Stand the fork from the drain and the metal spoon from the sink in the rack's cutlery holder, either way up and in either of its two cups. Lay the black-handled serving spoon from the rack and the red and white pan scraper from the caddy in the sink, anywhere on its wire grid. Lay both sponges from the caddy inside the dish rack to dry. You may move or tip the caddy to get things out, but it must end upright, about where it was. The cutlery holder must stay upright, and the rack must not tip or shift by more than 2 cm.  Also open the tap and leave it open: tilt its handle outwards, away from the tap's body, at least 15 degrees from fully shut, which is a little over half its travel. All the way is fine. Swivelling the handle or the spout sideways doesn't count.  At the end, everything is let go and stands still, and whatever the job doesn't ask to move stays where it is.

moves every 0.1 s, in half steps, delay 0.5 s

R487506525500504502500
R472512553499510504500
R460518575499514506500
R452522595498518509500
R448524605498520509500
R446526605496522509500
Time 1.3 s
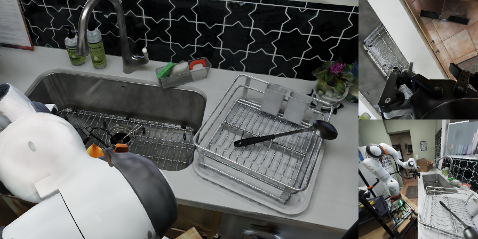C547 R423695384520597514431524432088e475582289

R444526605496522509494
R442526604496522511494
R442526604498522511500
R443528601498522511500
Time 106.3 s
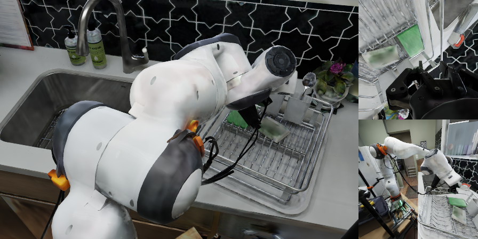C547 R555669441503581559444453568048e483585315

R448512555489520486494
R461512549491518487500
R460518555491518486490
R463520561491520484491
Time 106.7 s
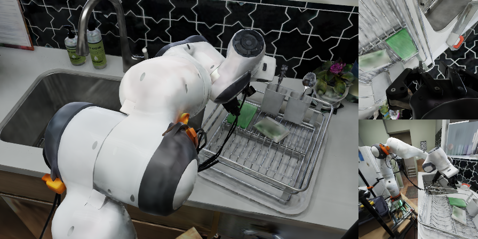C547 R545667448511583555445459573045e481585316

R457520568492522481492
R471516559492518483500
R470520561494520481500
R472522563494522479500
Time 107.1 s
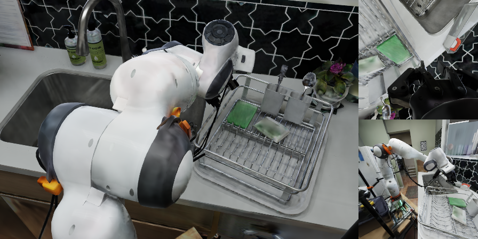C547 R536668454517584551447464577039e479585318

R465524568495524476500
R477520558496520478500
R475524558496520478500
R476524560495522476500
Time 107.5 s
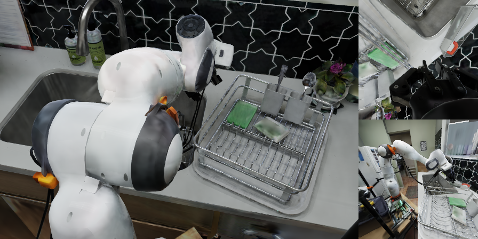C547 R526671461524584548450468581030e475587323

R468526564494524473500
R478518553495520475500
R475520558497522474500
R474522560498522472500
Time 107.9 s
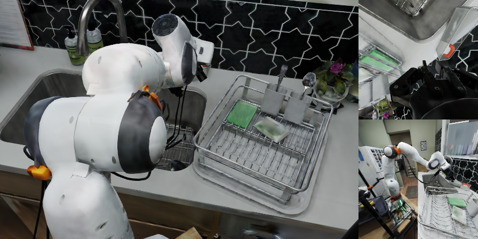C547 R518674469532583546453472583030e468590330

R472522563500524469500
R479516555500520471500
R480512553501520473500
R487508548501518473500
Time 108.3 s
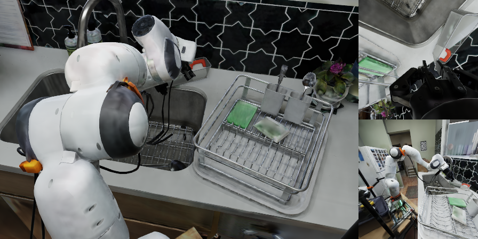C547 R510679476540581543456476586030e460595338

R490502543501518475500
R493498538500516478500
R495496534500514480500
R498494529500514482500
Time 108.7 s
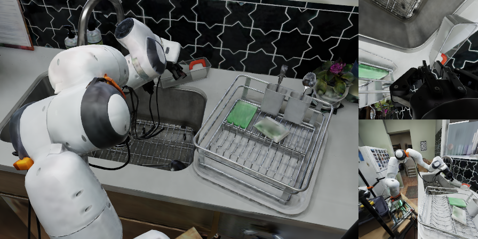C547 R503684482548578540459479589030e453601344

R497494525502512481500
R497494523503512483500
R496496521501512484500
R496494521501512484500
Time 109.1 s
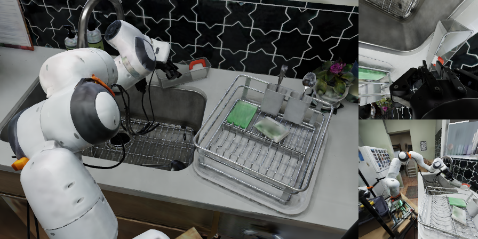C547 R499687486553576538462482591030e448607348

R500492518501510485500
R501492514501510485500
R504490509502510487500
R506490509502510487500
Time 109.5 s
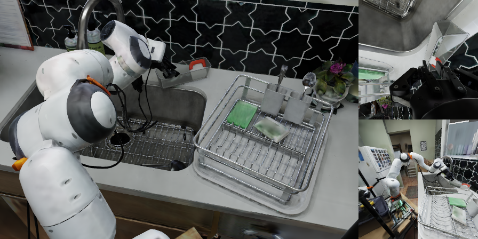C547 R497688489556574537463483591030e446610351

R506488507502508489500
R507488507502508489500
R506490507502506489500
R503494505500504492500
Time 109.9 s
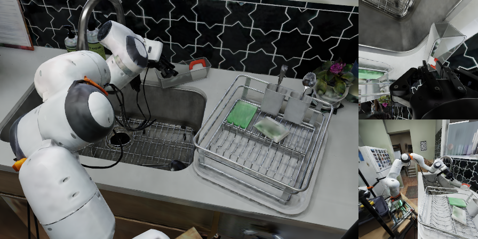C547 R497688490558573536464483592030e445612352

R503498504501502494500
hold
R504498499
R504498497
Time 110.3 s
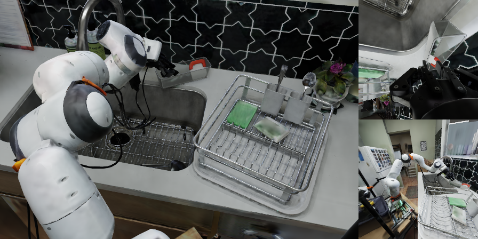C547 R497687490561571535466484593030e444613353

hold
hold
R497500496
R497500496
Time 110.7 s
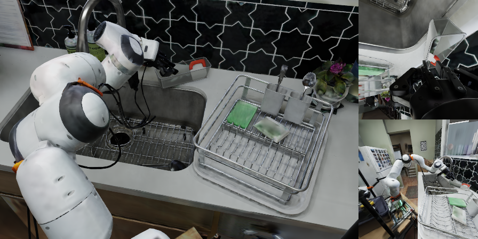C547 R497687491563569535466485593030e442615353

R497500496
R497500496
R504516501
R511530504
R516542509
R517550513
R516552517
R512540518
R508536521
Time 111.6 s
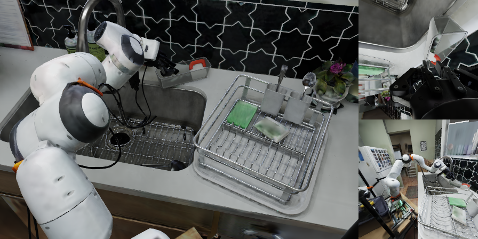C547 R498687491564569534466485593030e442615354

R506530521503496504500
R504530522503496505500
R507530523503498505500
R507532523
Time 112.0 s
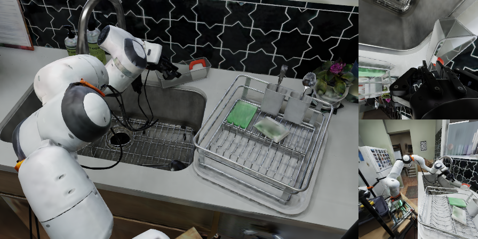C547 R500692491564569533467487593030e443617355

R507530523
R503526524
R500522522505498503500
R499518523505498503500
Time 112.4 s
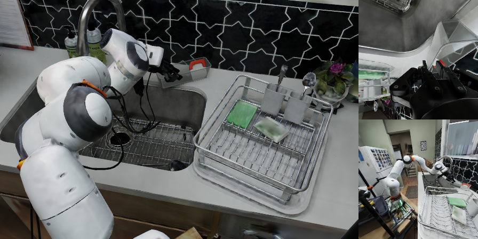C547 R501695491564570533466487593030e443618356

R498514521505498503500
R498514521505498503500
R498514521505498503500
R499514516
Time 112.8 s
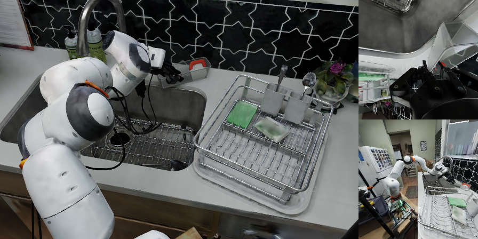C547 R502697491564570533466487593030e443619357

R500510512
R502504508
hold
hold
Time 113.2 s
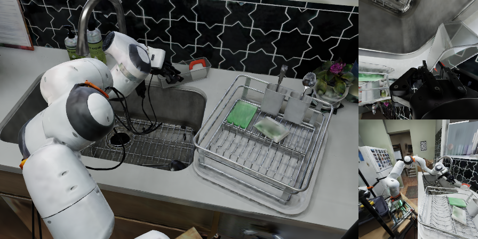C547 R502697493563569534466486593030e443620358

hold
hold
R499500496
R499500496
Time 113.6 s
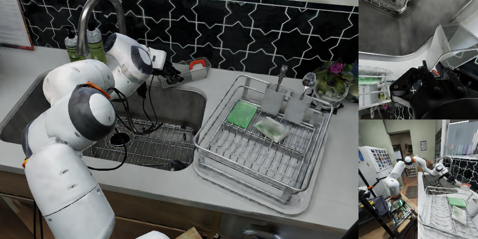C547 R502699494563569535466484593030e444621359

R499500496
R499500496
R499500496
R499500496
R499500496498500500470
R499500496498500500470
R499500496498500500474
R499500496498500500483
R499500496498500500492
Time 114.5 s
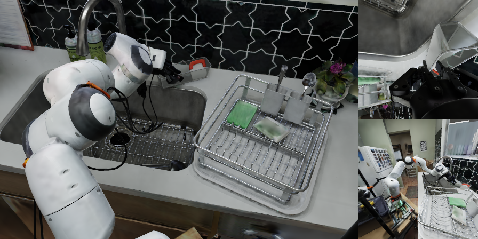C547 R502699495563569535466484593030e444621359

R499500496
R499500496
R499500496
R499500496
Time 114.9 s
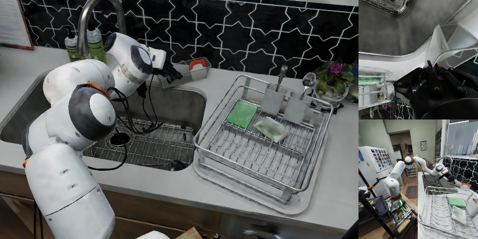C547 R502699495563569535465484593004e444621359

R499500496
R499500496
R499500496
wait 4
R504476491
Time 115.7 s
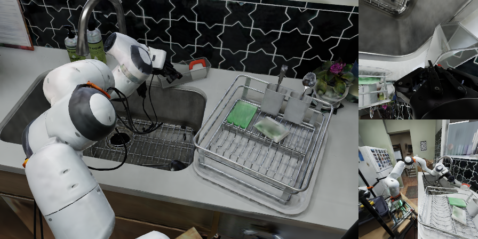C547 R502699494563570535465485593003e444621359

R507452484
R505454485
R504460489
R502472491
R503484495
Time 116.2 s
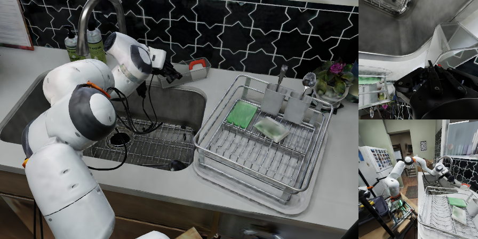C547 R502699494563570534466485593003e444620358

R502490498
R502490498
R504488499
R504486501
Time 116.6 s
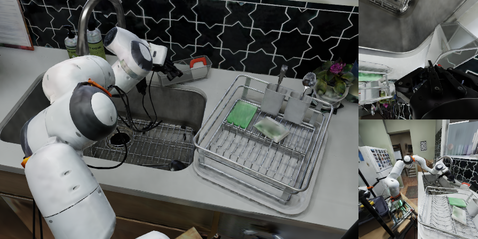C547 R503694493561571534466485593003e445618357

R507488503
R505492503
R503496504
hold
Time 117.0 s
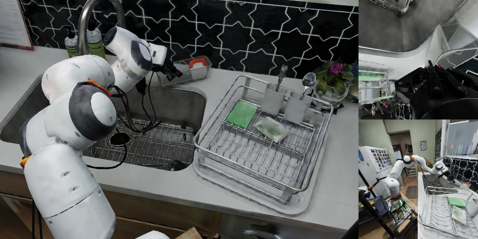C547 R502694492562571534466486593003e445617357

hold
hold
hold
hold
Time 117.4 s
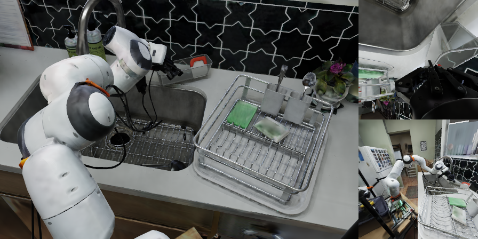C547 R503693492563570534465486593003e444617356

hold
hold
R490490473493496497497
R479480447484492493497
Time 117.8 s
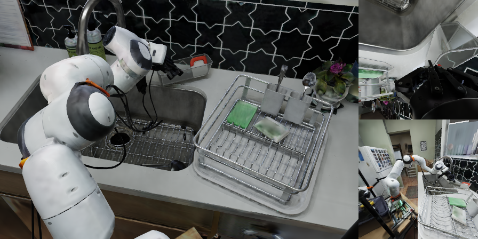C547 R503692492563570534465485593003e444617356

R470470424476490493497
R472472430478492494497
R471476418472490493497
R473480408466488493497
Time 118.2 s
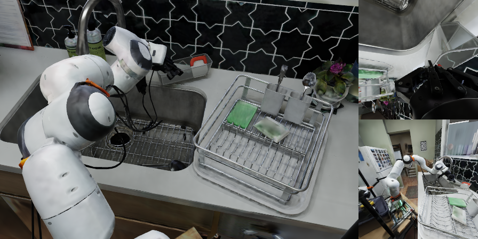C547 R503692492563570535465485593003e444616355

R474484403463486491497
R469496398459484490497
R467506397455482491497
R474510411460484492497
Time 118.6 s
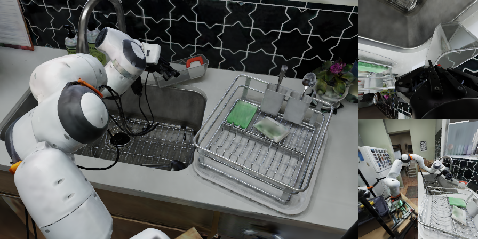C547 R498689484565569533461493592003e442611349

R475524417460484494497
R478534423458482492497
R485532436462484493497
R482544440460484496497
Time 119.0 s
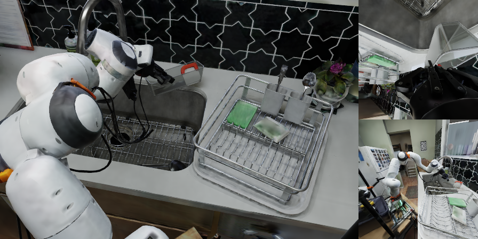C547 R493688472567570526455511589003e441605342

R480554443458482496497
R482552451462484495497
R482560453460484496497
R483564457458484496497
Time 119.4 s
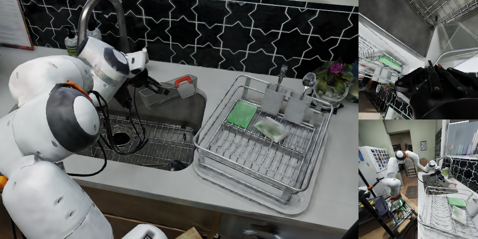C547 R490694461568571519449527582003e441602338

R488562464460484496497
R489570467458484496497
R489578467456484497497
R490570473461488498497
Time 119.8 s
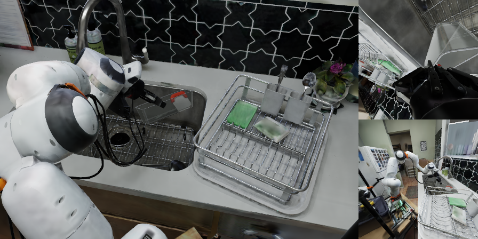C547 R486703453568572513443540572003e440602338

R485574475455488499497
R481576475449486498497
R472568485443486501497
R469562496441488502497
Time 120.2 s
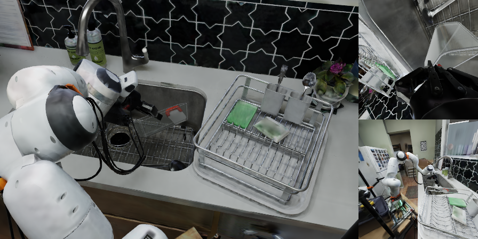C547 R483713447569573507438553558003e439604339

R475546515443486499497
R481536528444482495497
R490528539445478491497
R494526540447476488497
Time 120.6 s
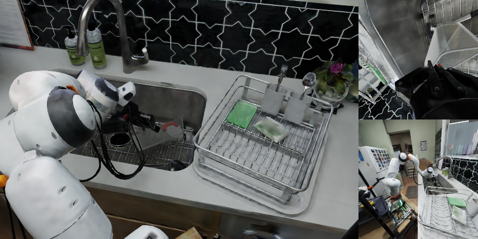C547 R480723441569572497435564541003e437608344

R496524542448474486497
R498520541450472484497
R501510543452472483497
R502504538454476485497
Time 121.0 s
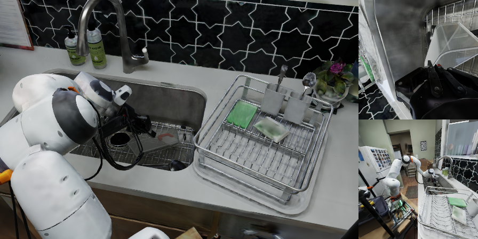C547 R477728442572568487434573517003e435616350

R501502535461480488497
R502500530463484489497
R502500528465486491497
R501500526467486490497
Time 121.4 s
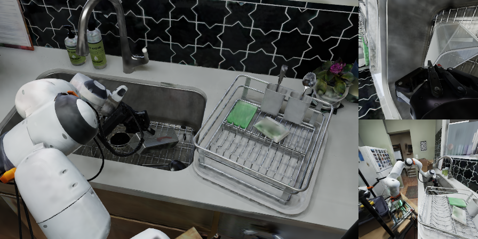C547 R476729447579560485439579492003e433625355

R501502524467488490497
R501504516474492493497
R502508510481496496497
R503510505485500499497
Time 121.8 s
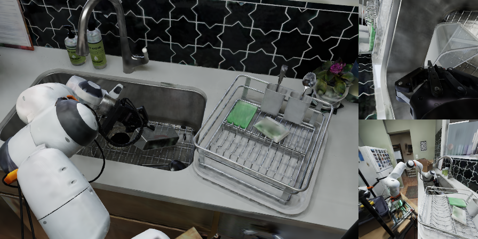C547 R476728451584552486446580474003e432631358

R502510502487502498497
R502508502488502500497
R502508500488502500497
R503508504492502500497
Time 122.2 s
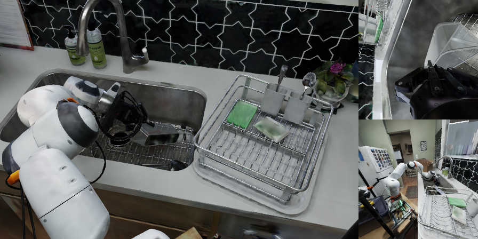C547 R476727453587548487451579464003e431634359

R499506506
R497502505
R495500503
R494498501
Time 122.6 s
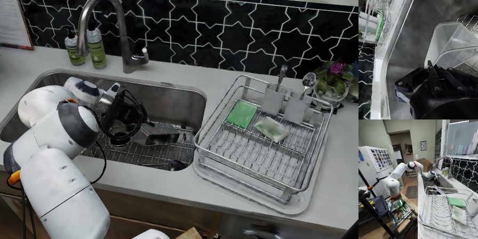C547 R476728453587547485451578461003e431636360

R496498499
hold
R499500496
R501500496
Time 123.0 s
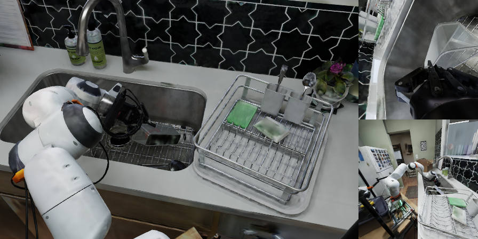C547 R477729454587546484451577460003e432638361

R501500496
R501500496
R501500496
R501500496
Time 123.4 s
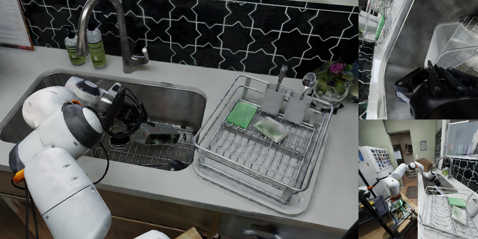C547 R476728454587546484451578460003e432637361

R518492478493496497497
R535482460487490495497
R548456443491488496497
R554428436500488498497
R548420445519494504497
R541422453535500511497
R534434465548504515497
R529446472554508515497
R522452479556510515497
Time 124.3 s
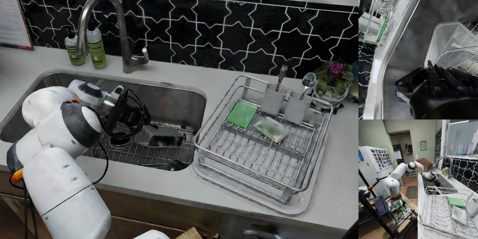C547 R482726449589543483455577455003e433632359

R518454486556510513497
R511452494556512513497
R508450500558512513497
R506448507558514513497
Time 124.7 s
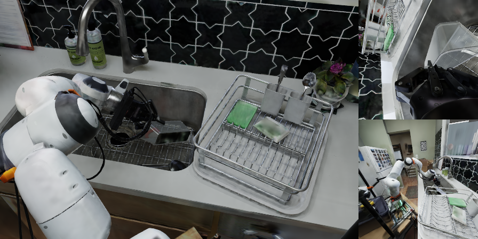C547 R488714446586549489450582471003e435618352

R504446511556516513497
R502446518554518514497
R501444526554520514497
R503444534554520514497
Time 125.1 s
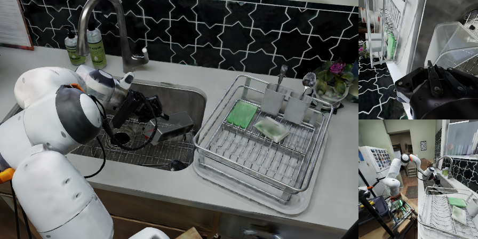C547 R491707446583556496444583497003e439609346

R502446538554522515497
R501448547554522515497
R501448555554524515497
R500454561553524518497
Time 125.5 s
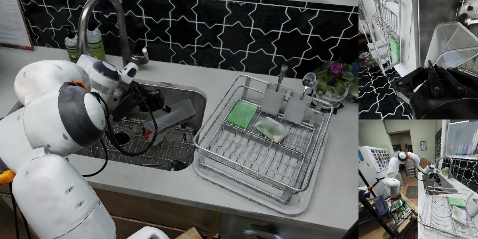C547 R492699449579561502440577524003e443603341

R501462567553526518497
R505470575551526520497
R510478580551526520497
R516488587553526518497
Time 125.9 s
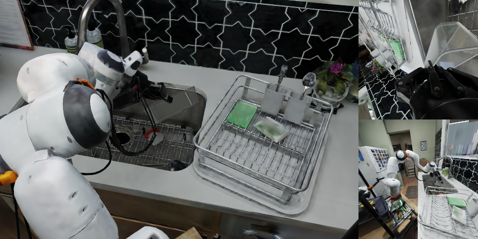C547 R494691455576565508440564549003e446600340

R519498592552526516497
R520510596552526516497
R520518600552526516497
R523526603552524516497
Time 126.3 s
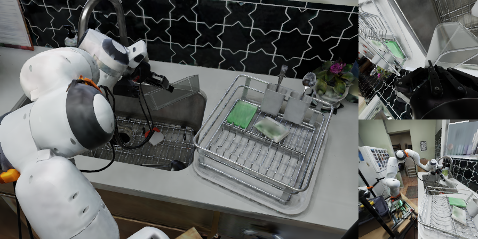C547 R495685463570570513443544570003e447600340

R523530603552524514497
R517524582541518510497
R511526575536516507497
R506526570532514508497
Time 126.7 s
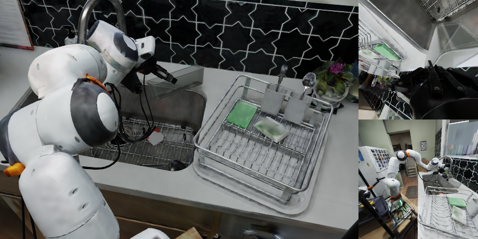C547 R498685473565573521451520585003e448603345

R504524569532512508497
R505520562528510507497
R503520553521506504497
R499520543515502503497
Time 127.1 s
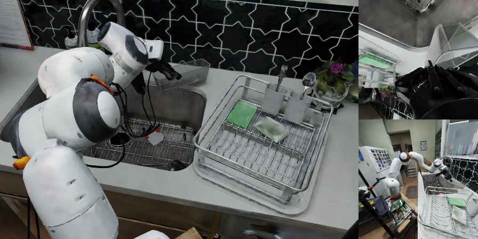C547 R502690483563572528460501591003e448609351

R495520538513500502497
R493520534511500502497
R492520532509500502497
R492520530509500502497
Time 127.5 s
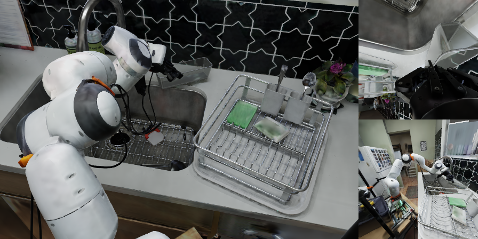C547 R503693489563571531465490593003e447613354

R492518530509498502497
R493514528509498502497
R493508528509498502497
R495504526509500502497
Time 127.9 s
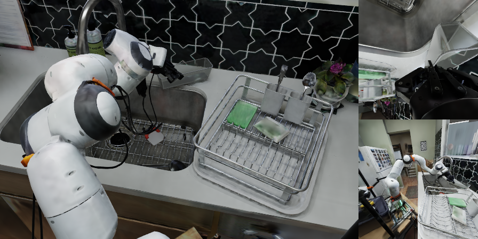C547 R503696490563571532466489593003e447616356

R495504524509500504497
R494504522509500504497
R494504522509498502497
R496504519507498503497
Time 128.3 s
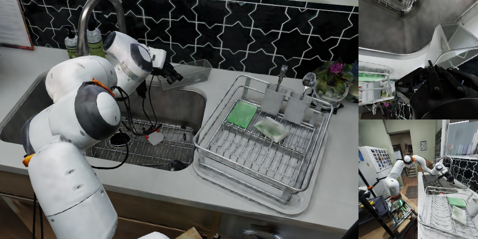C547 R503698491564570532466489593003e446618357

R497502513
R499502506
R498500502
hold
